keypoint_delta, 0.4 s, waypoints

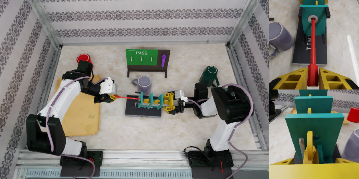R 125 870 438, -99 10 5, 4 -11 99, 52. L -119 783 434, 75 66 4, -4 11 -99, 13. Camera 963, -3 86 51, 100 3 0

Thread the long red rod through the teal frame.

R499501499501498515501500487 L517503501498502506498502498
